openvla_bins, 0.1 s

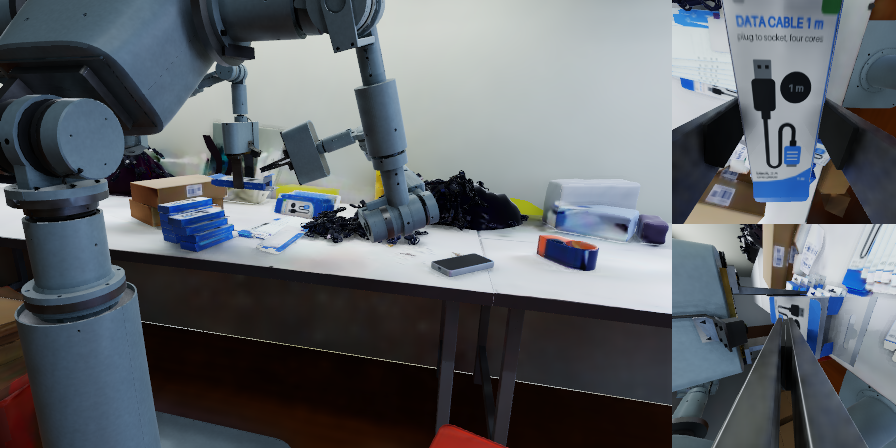R -202 -159 1158, -90 27 34, 34 93 16, 0. L -271 -123 1189, -1 96 28, -26 26 -93, 62. Camera 382, 0 -96 -26

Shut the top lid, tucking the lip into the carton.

128 133 129 128 128 128 0 128 128 128 128 128 128 139
